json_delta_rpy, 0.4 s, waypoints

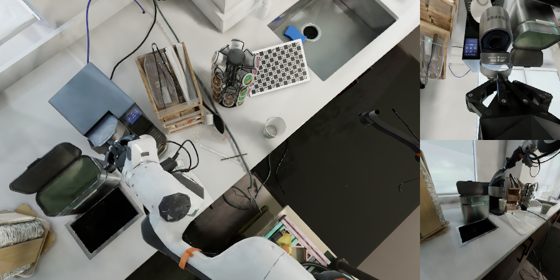R 687 63 424, 80 13 -59, -14 99 2, 0. Camera 395 -52 1188, 14 -13 -98, -66 -75 1

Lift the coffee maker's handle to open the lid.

{"arm": {"position": {"x": 68.2, "y": 7.7, "z": 31.0}, "rotation": {"roll": -1.7, "pitch": 1.9, "yaw": -0.8}}}
